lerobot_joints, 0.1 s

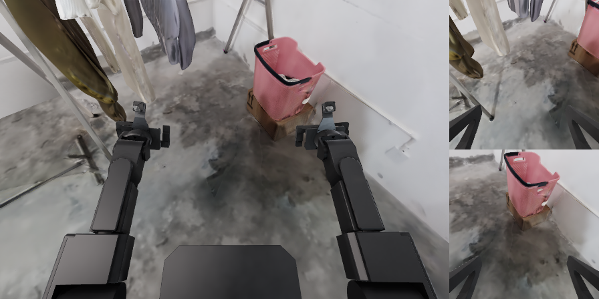R joints -5 8 0 -85 -1 0 34, 603 -267 784, 83 -8 -55, -1 -99 13, 99. L joints 5 -8 -1 86 -1 -1 -33, 604 264 790, 84 7 -53, -1 -99 -16, 99. Torso joints 60. Base. Camera 220 24 1306, 50 0 -86, 0 -100 0
{"right_j1.pos": -5.2, "right_j2.pos": 8.1, "right_j3.pos": 0.2, "right_j4.pos": -85.3, "right_j5.pos": -0.6, "right_j6.pos": -0.1, "right_j7.pos": 34.3, "right_grip.pos": 99, "left_j1.pos": 5.0, "left_j2.pos": -8.3, "left_j3.pos": -0.7, "left_j4.pos": 86.1, "left_j5.pos": -0.6, "left_j6.pos": -0.7, "left_j7.pos": -33.3, "left_grip.pos": 99, "t1.pos": 60.0, "forward.pos": 0.0, "left.pos": 0.0, "turn_left.pos": 0.0}

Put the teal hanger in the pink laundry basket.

{"right_j1.pos": -5.2, "right_j2.pos": 8.1, "right_j3.pos": 0.2, "right_j4.pos": -85.4, "right_j5.pos": -0.6, "right_j6.pos": -0.1, "right_j7.pos": 34.3, "right_grip.pos": 99, "left_j1.pos": 5.0, "left_j2.pos": -8.3, "left_j3.pos": -0.7, "left_j4.pos": 86.1, "left_j5.pos": -0.6, "left_j6.pos": -0.7, "left_j7.pos": -33.3, "left_grip.pos": 99, "t1.pos": 60.0, "forward.pos": 0.0, "left.pos": 0.0, "turn_left.pos": 0.0}
